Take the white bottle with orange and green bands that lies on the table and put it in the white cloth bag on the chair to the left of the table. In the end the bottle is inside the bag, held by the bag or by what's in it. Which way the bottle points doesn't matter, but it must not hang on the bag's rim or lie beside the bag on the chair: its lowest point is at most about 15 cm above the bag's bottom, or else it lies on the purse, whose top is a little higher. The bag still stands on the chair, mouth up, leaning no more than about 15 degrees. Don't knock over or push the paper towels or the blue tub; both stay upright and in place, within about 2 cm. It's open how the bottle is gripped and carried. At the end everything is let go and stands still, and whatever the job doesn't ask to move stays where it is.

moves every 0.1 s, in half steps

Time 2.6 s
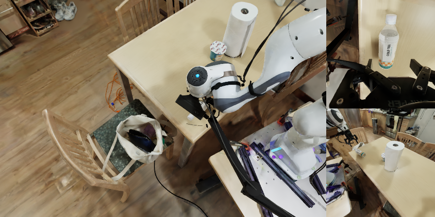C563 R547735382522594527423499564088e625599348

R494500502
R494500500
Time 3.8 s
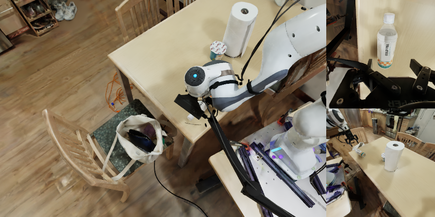C563 R547736384523593528424499565088e624600351

R511542528
R519558531
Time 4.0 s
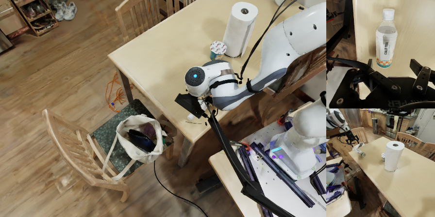C563 R548738387524593529424499565088e624601354

R521570531496500500500
R515576521
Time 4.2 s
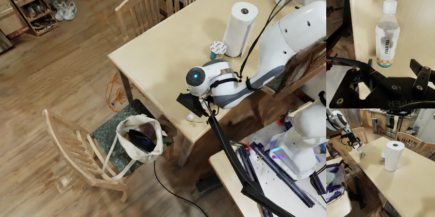C563 R551743390525592530424500565088e623603358

R507580514494500504500
R496578502494500504500
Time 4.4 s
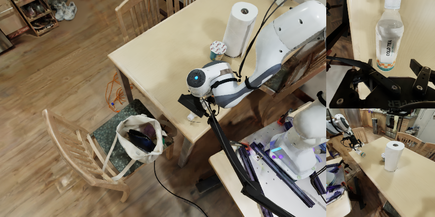C563 R553748392526592530424501565088e621606363

R488572496494500506500
R484564493494500506500
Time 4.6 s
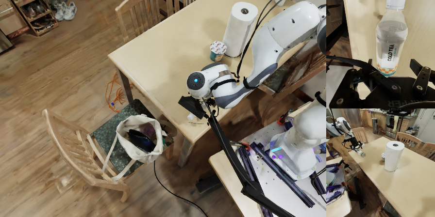C563 R553754392526592529424501565088e620609367

R482558491494500506500
R482548493496500506500e473524519
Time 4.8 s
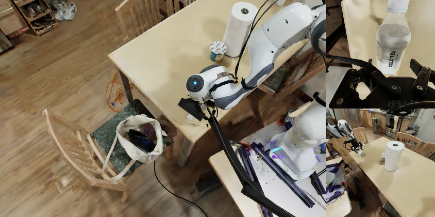C563 R553758392526592529424502565088e618611370

R482542495496500506500e472520511
R486534493496500506500
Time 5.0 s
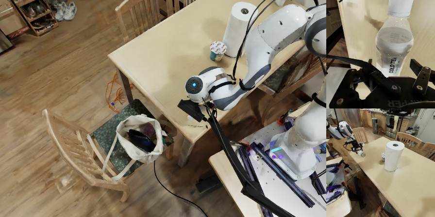C563 R553761391527592528424502565088e616613371

R488526493496500508500
R490516492496500508500
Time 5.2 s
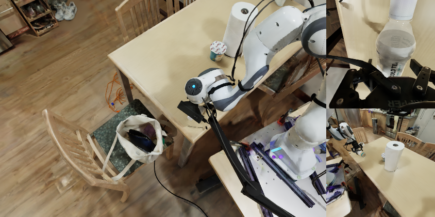C563 R553763391527592528424502565088e614614371

R492512492496500508500
R492506494498498508500e496494488
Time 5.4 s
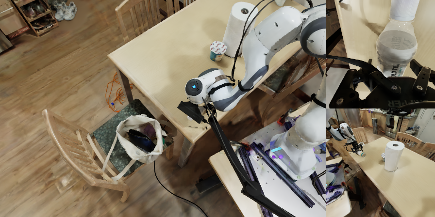C563 R553764391527592528424502565088e614614372

R490502494498498508500e495492486
R490500492498498506500
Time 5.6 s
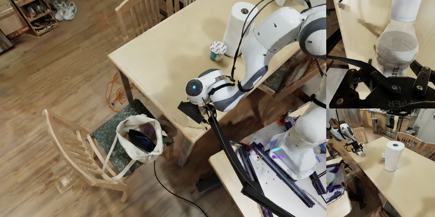C563 R553765391527592528424502565088e613614372

R490496494498500506500
R490494494498500506500
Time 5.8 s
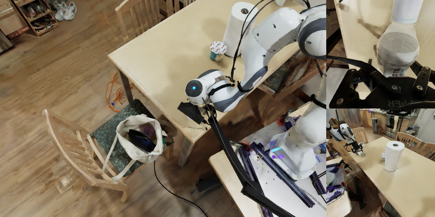C563 R553765390526592528424502565088e613614371

R490492496498500506500
R494492498498500506500
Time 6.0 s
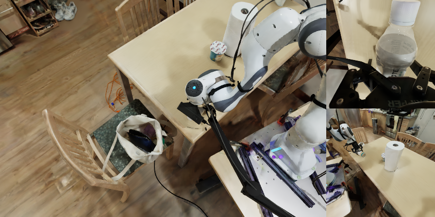C563 R552765390525593527424501565088e613614371

R498492498
R502492500
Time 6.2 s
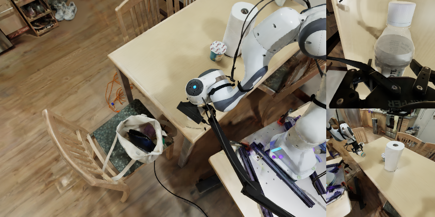C563 R551765390524593527424500565088e613614371

R506492498
R508494496
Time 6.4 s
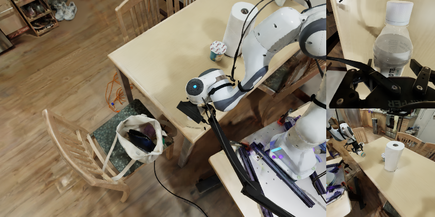C563 R551764391523593528424500565088e613614371

R508496496
R506498496
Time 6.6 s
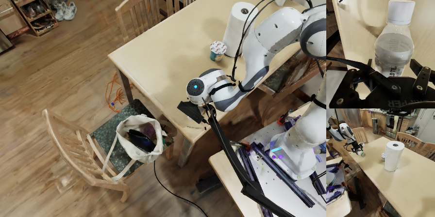C563 R552764391523593528424500565088e613613370

R504500496
hold
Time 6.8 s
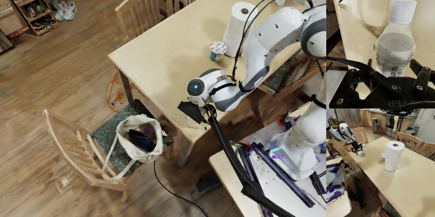C563 R552764390524593528424500565088e614613370

hold
hold
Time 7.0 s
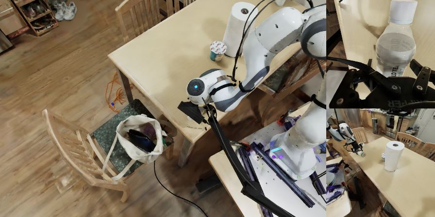C563 R552764390524593527424500565088e614613370

hold
hold
R498500500500498500460
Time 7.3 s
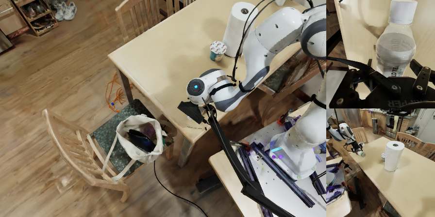C563 R552764390524593527424500565086e614613370

R498500500500498500460
R498500500500498500460
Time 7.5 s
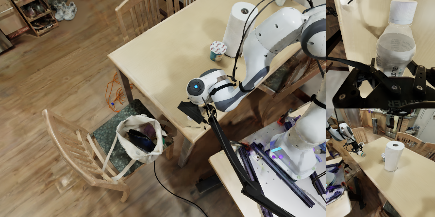C563 R552764390524593527424500565071e614613370

R500500500500500500460
R498492500500500500460
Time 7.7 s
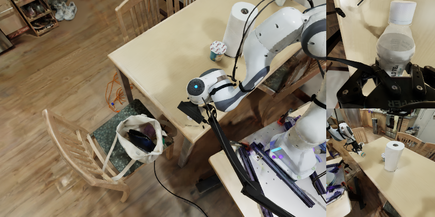C563 R552764390523593528424500565059e614613370

R500488500498500498460e499488480
R496464496498500498460e505476464
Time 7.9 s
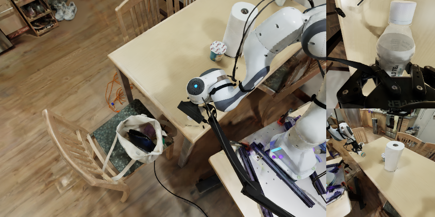C563 R552763390524594526424501565059e614612369

R490442496500500500460
R466416491502496500490
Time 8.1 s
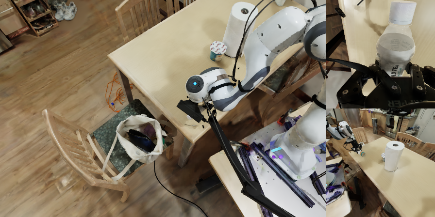C563 R551760389524594525424502565059e614611366

R445398484504494500490
R413404470502476502490
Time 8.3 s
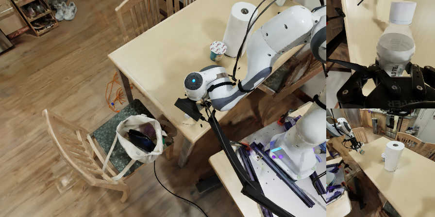C563 R546753388521594525423500564059e615608362

R388414463500460502490
R382442459494444502490
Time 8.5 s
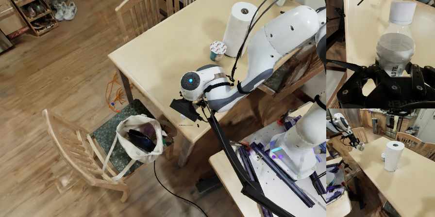C563 R537747384516595527416498554059e615606359

R386464461490434500490
R390486464486428499490e471524521
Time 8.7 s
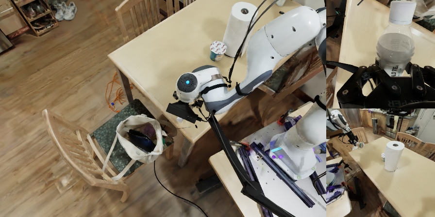C563 R529743381510595528408498538059e615606358

R386500465484426499490e464536538
R378512463480424499490
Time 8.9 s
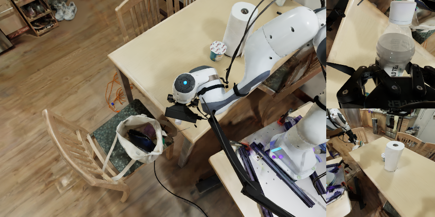C563 R521741378505596527402499520059e613607358

R376518461478424499490
R372520463478424499490
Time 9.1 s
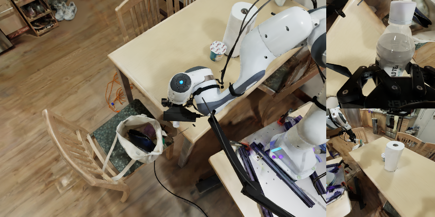C563 R514741374500597523400500500059e611610361

R368520463478422497490
R366522463480422497490
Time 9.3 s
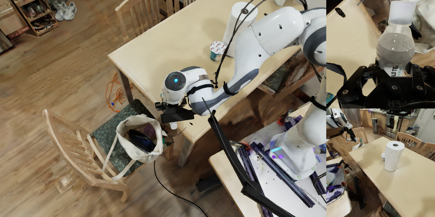C563 R505741371496598518402500479059e608613365

R366526463480422495490e427596565
R370532465482424491490e418608555
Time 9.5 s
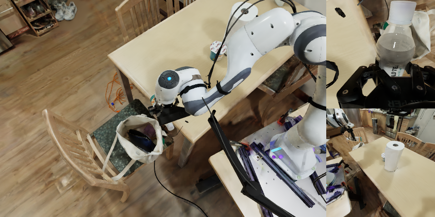C563 R496741368493599513409499459059e604618368

R372538465483424487490
R378546465485428485490
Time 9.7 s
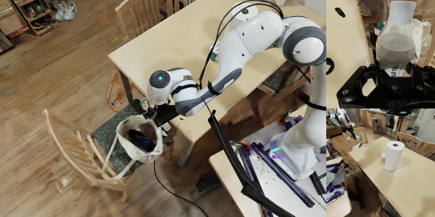C563 R488743365493599509419499441059e598624370

R382554465485430483490
R389568469485442485490
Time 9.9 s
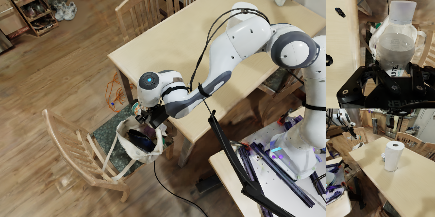C563 R480745361494600505432500427059e592631371

R393578472487452485490
R409586482490470488490
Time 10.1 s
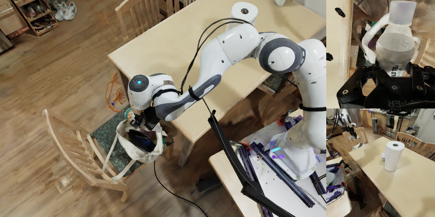C563 R473749357496600502442499419059e587639371

R422590491494482490490
R442586502498492492490
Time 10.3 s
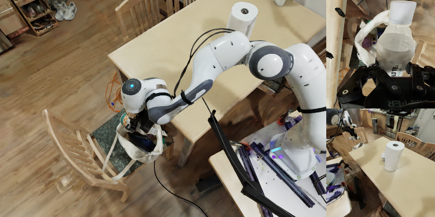C563 R468754355497600499446497416059e582646370

R456578512502498492490
R469560519504502494490
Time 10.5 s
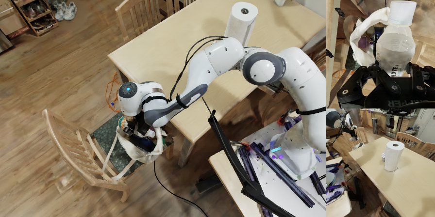C563 R465759353498600497448496415059e579651368

R479546525506504494490
R487530529506504496490
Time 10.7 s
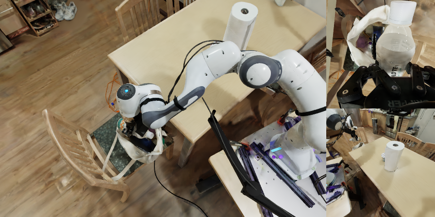C563 R464761353498600497447496415059e577654367

R493522528508504496490
R497518528508502496490e488518489
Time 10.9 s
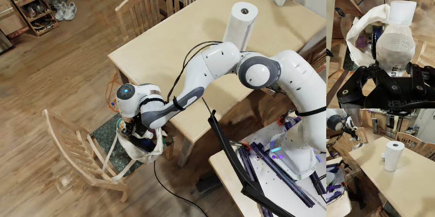C563 R463761353498600497447496415059e577655367

R499518528508502494490
R499518526508502494490
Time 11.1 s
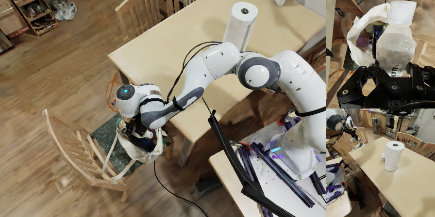C563 R463762354498600498448497415059e577655367

R499514522506504494490
R499512516504504496490
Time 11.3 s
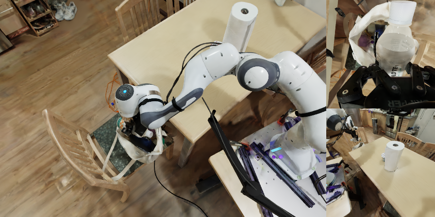C563 R463762355499600499447499415059e576655366

R498510512
R500508506
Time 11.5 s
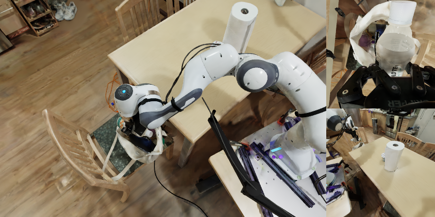C563 R463763356500600500447500415059e576656366

R500506504
hold
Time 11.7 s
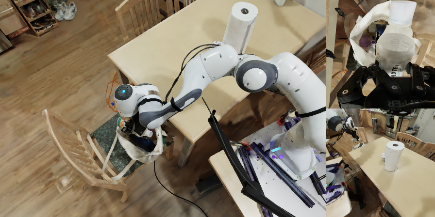C563 R463764356500600499446500416059e576657366

hold
hold
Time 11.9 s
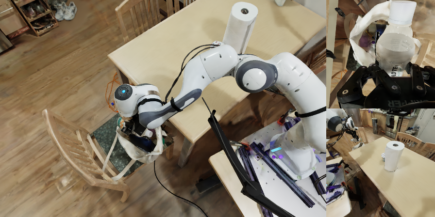C563 R463764356500600499446500416059e575657366

hold
R502502502
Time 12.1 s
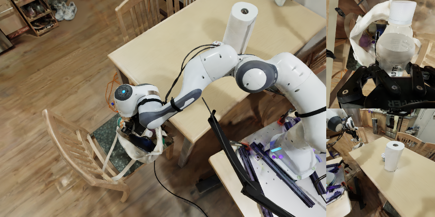C563 R463764357500600500446500416059e575657366

R502508502
R514524503
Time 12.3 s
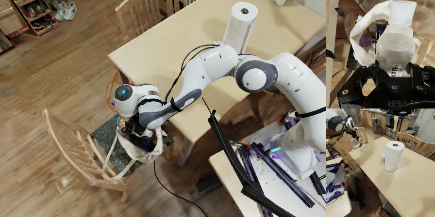C563 R463764357500600500447500415059e575657366

R526538507
R536554507
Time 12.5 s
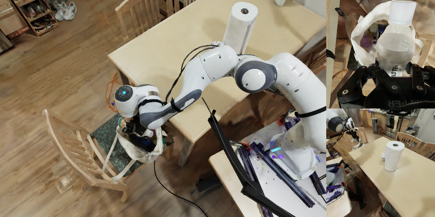C563 R465767358501600501447501415059e575658366

R544564504500500502490
R538570502
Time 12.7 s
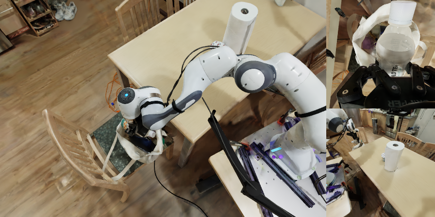C563 R467771358502600502448503415059e576659367

R532572499
R522570497496502506490
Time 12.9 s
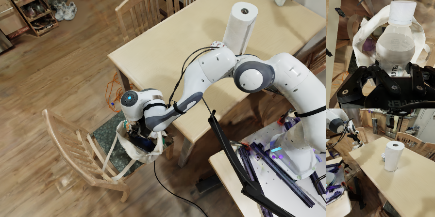C563 R470777359503600502448503415059e576660368

R512568494496502506490
R506564494496504506490
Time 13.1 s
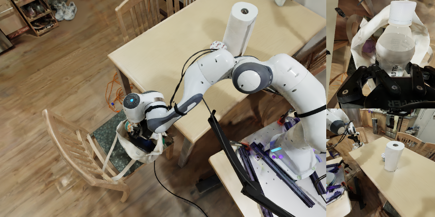C563 R471782359503600502448503414059e576663368

R502560496496504506490
R496554496496504506490
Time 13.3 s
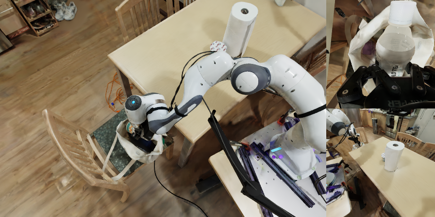C563 R472786359503600501448503414059e575665369

R490550498498504506490e490530490
R486544501498504506490e489528486
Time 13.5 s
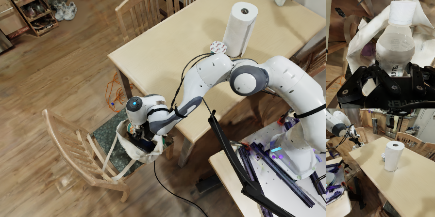C563 R472790359503600502448503415059e575667368

R484540499498504506490
R484534497496504506490
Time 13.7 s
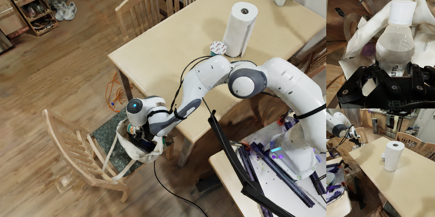C563 R472793360502600503448504415059e574669367

R486530497494504504490
R490526498494504504490
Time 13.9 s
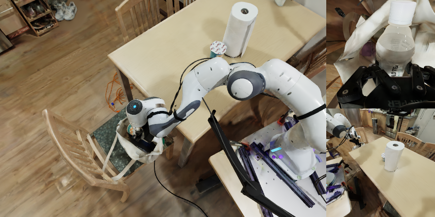C563 R472795360502600503448504415059e574671367

R496522498494502504490
R498518498494502504490
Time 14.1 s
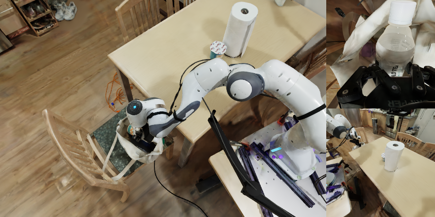C563 R472796360503600503448504415059e573672366

R498512496494502506490
R496508496494502506490
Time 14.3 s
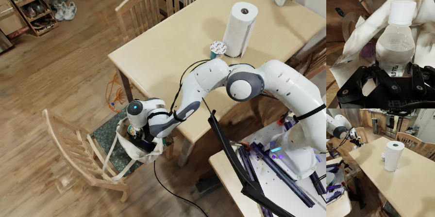C563 R472797360503600503447503415059e573672366

R496504496494502506490
R496502494494502504490
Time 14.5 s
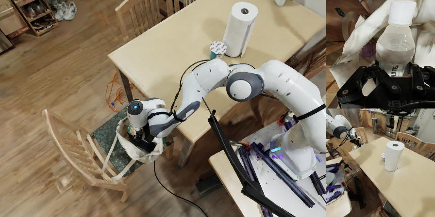C563 R472797360502600503447503415059e574672367

R496502494494502504490
R496502494494502504490
